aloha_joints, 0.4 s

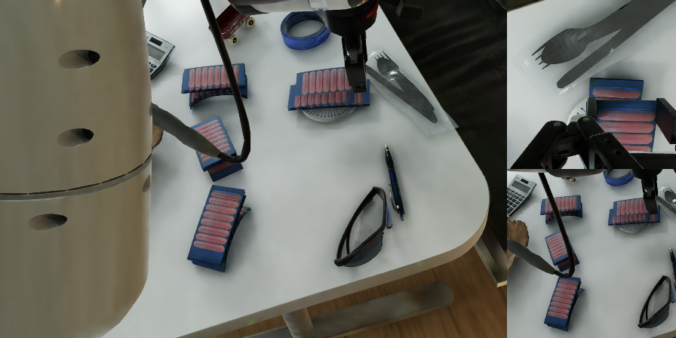R joints -22 36 13 -108 -10 144 -100, 623 -103 59, 0 0 -100, -99 -10 1, 56. Camera -17 -219 717, 54 31 -78, 18 -95 -25
[-0.379, 0.635, 0.228, -1.882, -0.175, 2.514, -1.740, 0.64]

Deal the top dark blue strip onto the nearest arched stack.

[-0.382, 0.482, 0.267, -2.110, -0.221, 2.615, -1.885, 0.51]
